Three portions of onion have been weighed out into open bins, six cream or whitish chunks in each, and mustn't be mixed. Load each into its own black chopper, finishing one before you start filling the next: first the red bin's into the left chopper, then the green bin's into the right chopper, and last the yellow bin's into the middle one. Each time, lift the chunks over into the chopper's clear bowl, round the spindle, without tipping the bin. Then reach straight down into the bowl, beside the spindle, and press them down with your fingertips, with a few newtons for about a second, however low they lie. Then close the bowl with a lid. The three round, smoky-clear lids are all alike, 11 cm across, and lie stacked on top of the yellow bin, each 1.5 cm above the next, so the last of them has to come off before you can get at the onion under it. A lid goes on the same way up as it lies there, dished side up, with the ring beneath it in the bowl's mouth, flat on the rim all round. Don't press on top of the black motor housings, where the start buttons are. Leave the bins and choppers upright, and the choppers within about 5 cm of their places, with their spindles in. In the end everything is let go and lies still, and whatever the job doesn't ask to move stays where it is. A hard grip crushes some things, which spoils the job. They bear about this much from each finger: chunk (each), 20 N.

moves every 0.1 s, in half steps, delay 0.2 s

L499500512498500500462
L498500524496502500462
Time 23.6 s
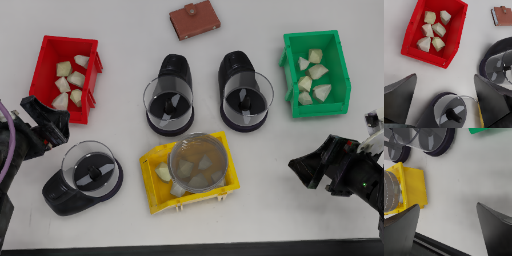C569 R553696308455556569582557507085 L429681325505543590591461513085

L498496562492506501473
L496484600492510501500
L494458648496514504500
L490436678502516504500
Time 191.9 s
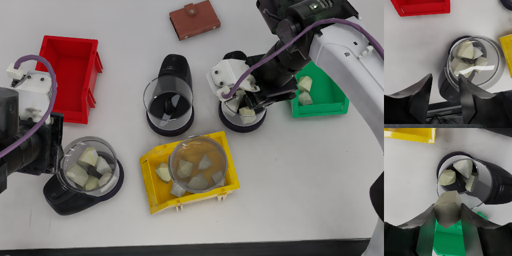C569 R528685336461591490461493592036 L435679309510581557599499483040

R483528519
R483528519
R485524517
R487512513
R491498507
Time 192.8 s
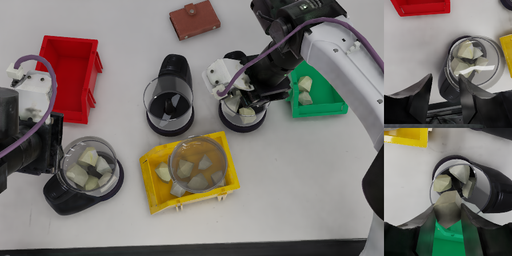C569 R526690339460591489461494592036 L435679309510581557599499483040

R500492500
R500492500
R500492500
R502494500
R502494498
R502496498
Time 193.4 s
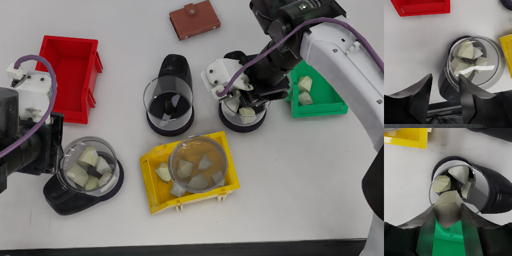C569 R526689339460591489461494592036 L435679309510581557599499483040

R502496498
R502498498
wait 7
R502508500498500498500
R502520502496500496500
R504532502492502495500
R504542500488502493500
R508548497486502493500
R512552493485502491500
R512548493486502493500
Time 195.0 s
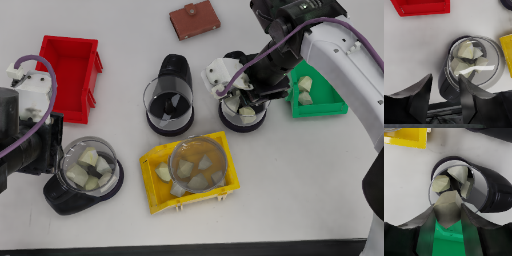C569 R526689339460591489461493592036 L435679309510581557599499483040

R512544493486502493500
R512542493488502493514
R510542493488502493508
R510542493488502493506
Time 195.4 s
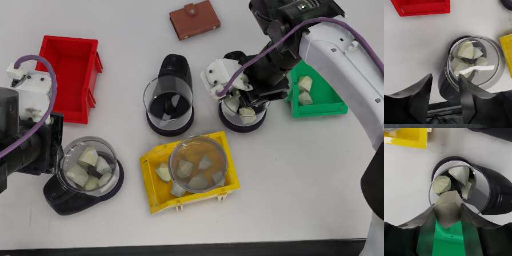C569 R526690339460591488461494592037 L435679309510581557599499483040

R510540495488502493500
R508538495488502493500
R506528496492502495500
R504514498
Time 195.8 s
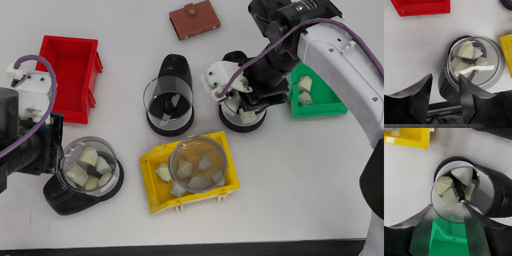C569 R526693338461591486461498592044 L435679309510581557599499483040

R504506500
R504504498
R504506498
R504506498
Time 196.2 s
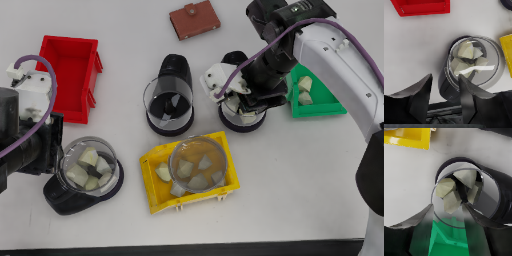C569 R526695338462591484461500592044 L435679309510581557599499483040

R504506498
R504504498
R504506498
R504504498
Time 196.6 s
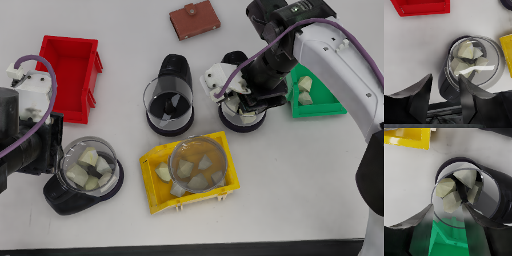C569 R526695338462591484461500592044 L435679309510581557599499483040

R504504498
R504504498
R504504498
R504504498
R504504498
R504504498
R504506498
R504506498
R504504498
R498492502502498500500
R494478504508498503500
R507454512508518501500
R519430523508536501500
R540428537508568501500
R553426552512590501500
R562434558514606501500
R562444560514614503500
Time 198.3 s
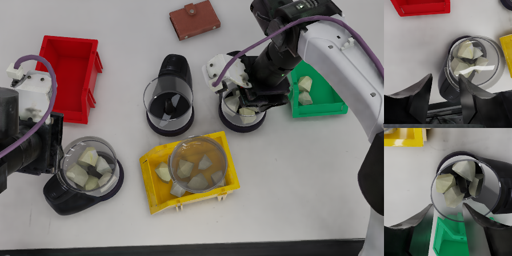C569 R529693339461592488478503597044 L435679309510581557599499483040

R560454562514616507500
R560458566513618511500
R562456568515618517500
R562450570519618521500
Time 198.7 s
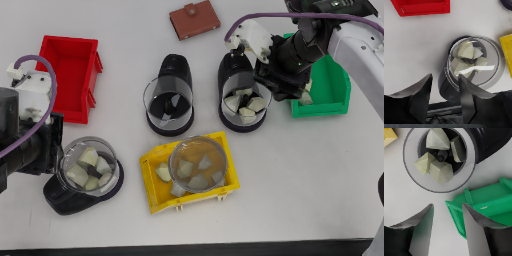C569 R540690345463592508530504595044 L435679309510581557599499483040

R561446572522618526500
R559442574526618528500
R559442576528616532500
R559444576530614534500
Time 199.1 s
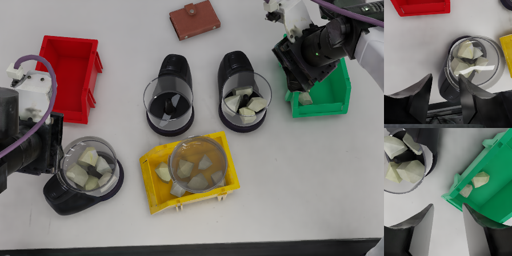C569 R550691350468591527576508564044 L435679309510581557599499483040

R561450576532612536500
R561452576532610536500
R544478569522582526500
R526504564515556515500
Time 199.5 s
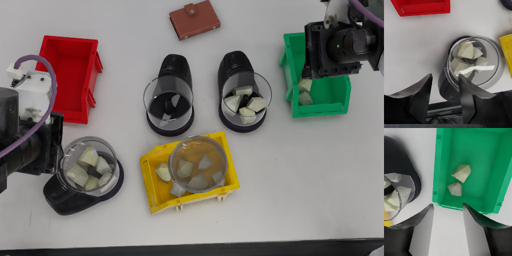C569 R560692354477587544597517516044 L435679309510581557599499483040

R513508553512530507500
R507520543506516500500
R506508532506510498500
R506490532512506497500
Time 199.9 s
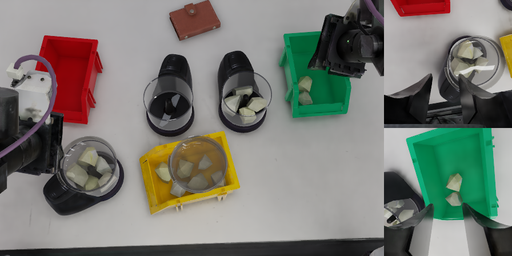C569 R564695359483585550596526489044 L435679309510581557599499483040

R506476532516504495500
R506472532516504495500
R506472530516504495500
R508474529514504495500
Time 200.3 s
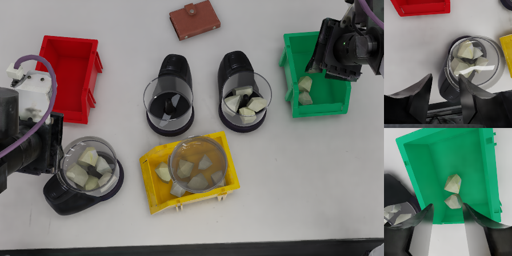C569 R564698359483586548596526486044 L435679309510581557599499483040

R506474528514502497500
R505476522512502497500
R501478518510500499500
R499480512508500499500
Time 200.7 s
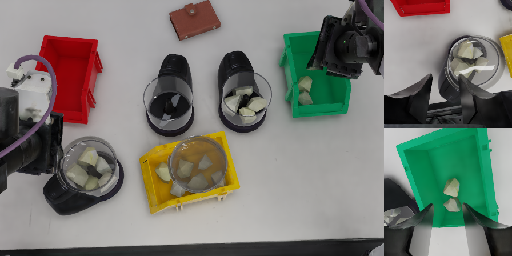C569 R565698361486585551596525486044 L435679309510581557599499483040

R499482508
R500484506
R500484504
R500488502
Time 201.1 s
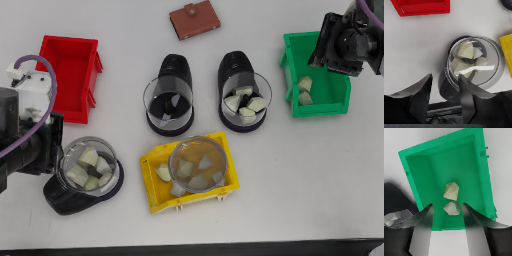C569 R565697362487584553596524486044 L435679309510581557599499483040

R500490500
R498494498
hold
hold
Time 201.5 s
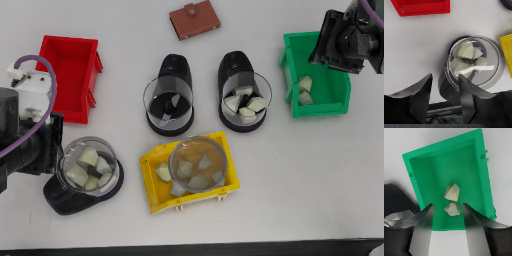C569 R565695363487583554596524486044 L435679309510581557599499483040

hold
hold
R500502498
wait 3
R500502498
R500502498
R496518496494500502495
R492534493490498501495
R490562493482498501495
R489592491476498498500
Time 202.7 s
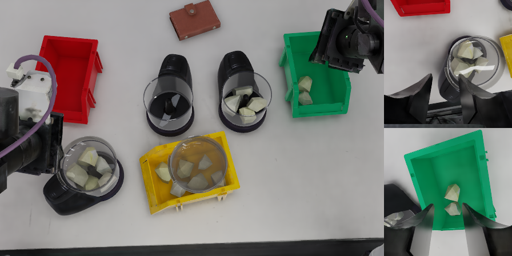C569 R565695363487583555596525486041 L435679309510581557599499483040

R489600491474498498500
R489594487474498498500
R491562489484500499500
R492536493490500499500
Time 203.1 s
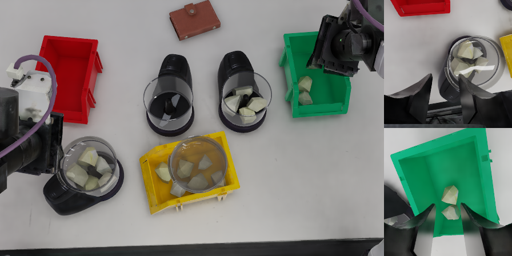C569 R565703363487586548596523485038 L435679309510581557599499483040

R492524495492500499500
R492524495492500501500
R492526493492500501500
R493530490492500501500
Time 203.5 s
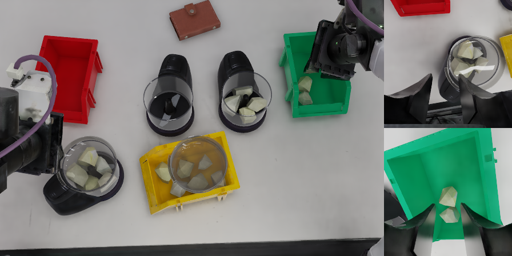C569 R564705363487588546596523484038 L435679309510581557599499483040

R493530490492500499500
R495524490492500499500
R497516492
R500508494
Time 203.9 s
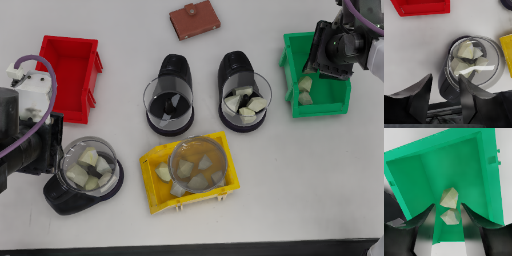C569 R564707363487588545596523484038 L435679309510581557599499483040

R502504494
R502500496
R502500496
R502502496
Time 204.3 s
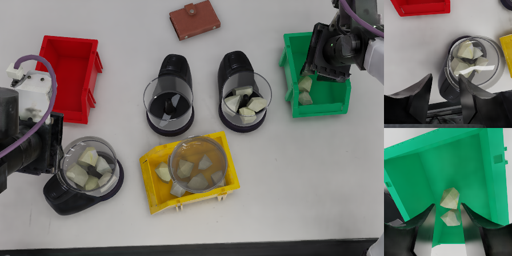C569 R563709362487589543596522484038 L435679309510581557599499483040

R502500496
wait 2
R500508500
R500516500498498500500
R498524500496498500500
R496530502494498500500
R496536502492498499500
R494534502492496499500
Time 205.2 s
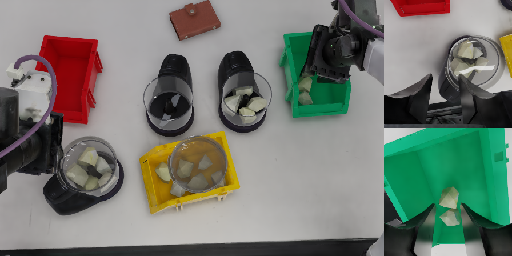C569 R563710362487590542596522483038 L435679309510581557599499483040

R492528503496496500500
R492520505498496500500
R491512507
R493512508
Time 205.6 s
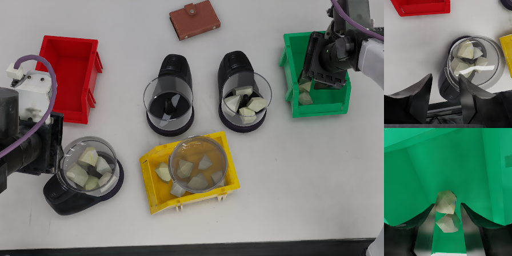C569 R563715360486592537596521483038 L435679309510581557599499483040

R493510508
R495508508
R495502508502498498495
R495498510502498498495
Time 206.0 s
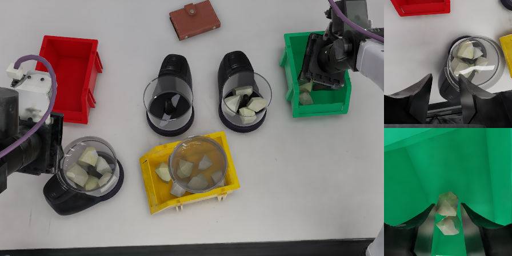C569 R562717360486592536596521483038 L435679309510581557599499483040

R495498510502498498492
R497498510502498498492
R499494510502500498492
R502494506502500498492
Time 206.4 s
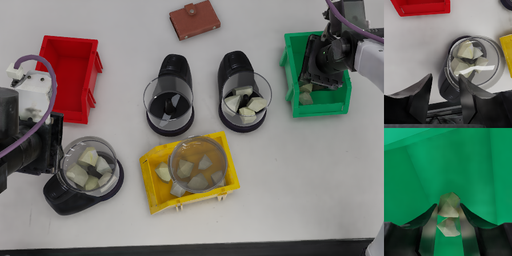C569 R562717360486592536596521483032 L435679309510581557599499483040

R502494504502500500495
R502498500500500500495
R500498500500500500506
hold
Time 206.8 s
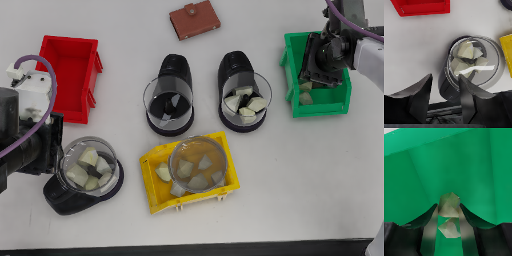C569 R562717361487592537596521483031 L435679309510581557599499483040

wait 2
R504486502504500500500
R510474507506502500500
R513448509512502501500
R517420509520504501500
R515382509528504502500
R514352507534504502500
R490338493526494496500
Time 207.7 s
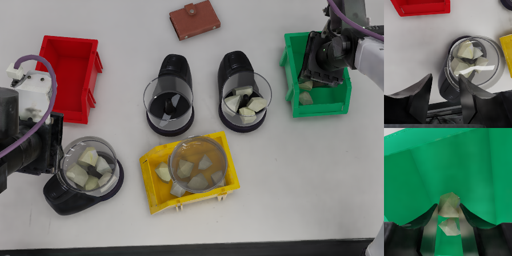C569 R562714362486591539596521484031 L435679309510581557599499483040

R467340480515484489500
R422378461504464472500
R382418438497446458500
R363458415489436447500
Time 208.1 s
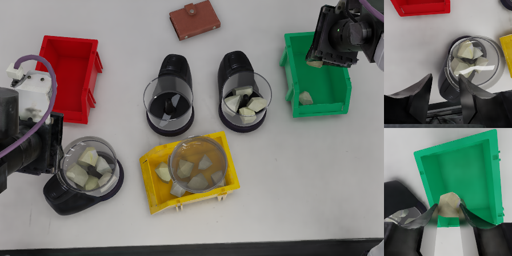C569 R560691364487585551597521490031 L435679309510581557599499483040

R371476413488436443500
R412504436487450447500
R447536456485464451500
R490558471483480461500
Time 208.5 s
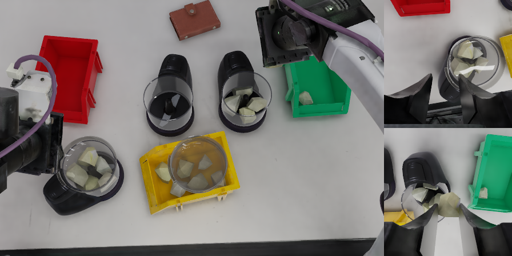C569 R534680354487587547597501525031 L435679309510581557599499483040

R513554485484492471500
R522528495491500481500
R520508501497502490500
R516498505
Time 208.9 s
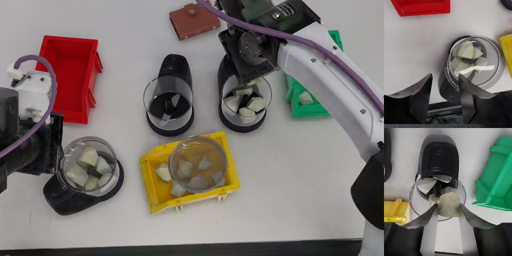C569 R527687349496592538591487539031 L435679309510581557599499483040

R514498505
R512502503
R512504503
R510504501
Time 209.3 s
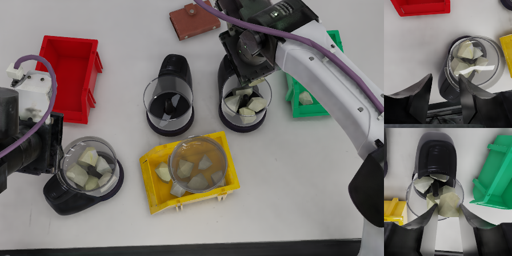C569 R528687350498593538591486539031 L435679309510581557599499483040

R508504501
R506504500
R506504500
R502502500
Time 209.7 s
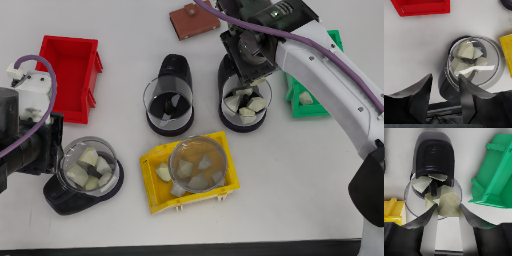C569 R529687350499593538591485539031 L435679309510581557599499483040

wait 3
R500516498498500498500
R502530496494498496500
R502544498490498495500
R502554498488498493500
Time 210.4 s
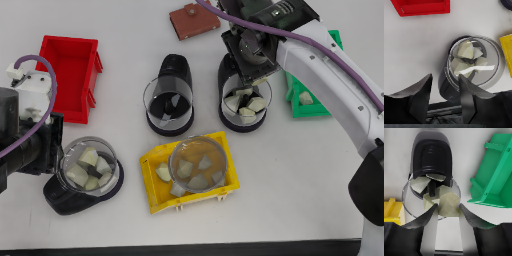C569 R529687350500593538591484538031 L435679309510581557599499483040

R508552503488502493500
R514542507492504495500
R512524507
R508510505
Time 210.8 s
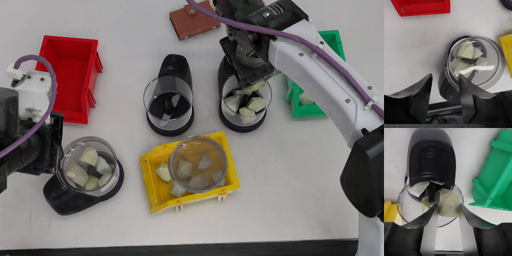C569 R530694350503594533590483539031 L435679309510581557599499483040

R504504502500500502514
R504504502500500502508
R504504502500500500506
R500504502
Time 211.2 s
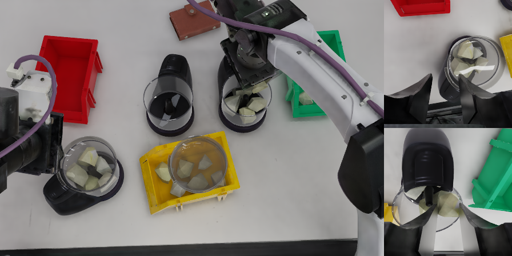C569 R531695350504595531591483538037 L435679309510581557599499483040

R498504500
R498504500
R498504500
R498504498
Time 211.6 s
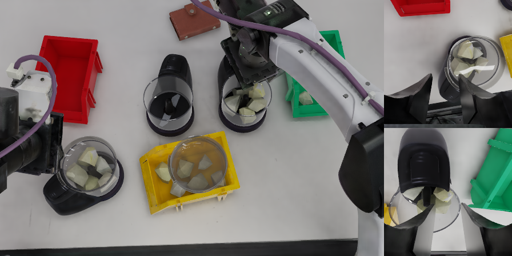C569 R531695351505595531591483538039 L435679309510581557599499483040

hold
hold
hold
hold
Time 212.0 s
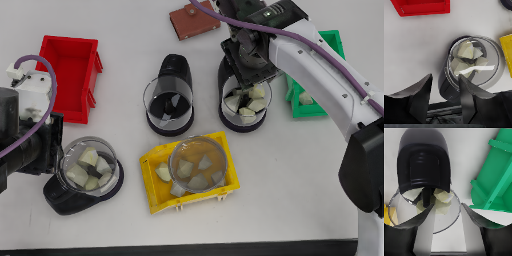C569 R532696351505595531591483538039 L435679309510581557599499483040

hold
R494484496504498504500
R489470491506498504500
R504446496504480506500
R522420501501464508500
R546418509493436510509
R567420514487414511509
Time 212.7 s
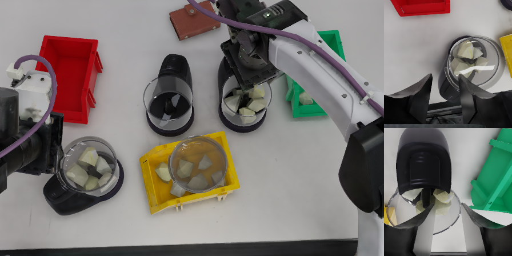C569 R532696350504595531589483542039 L435679309510581557599499483040

R581432517487396513506
R582446509487384515500
R574452501497376522500
R566452500506372530500
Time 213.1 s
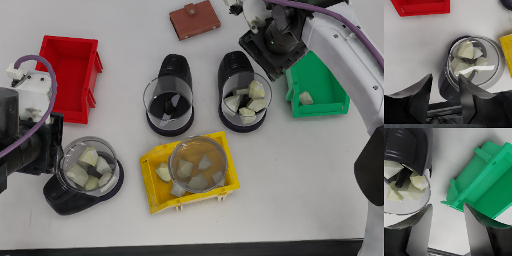C569 R543690355491597524571489570048 L435679309510581557599499483040

R562454502516374535500
R560450502525378540500
R538462496523396542500
R515476491517412539500
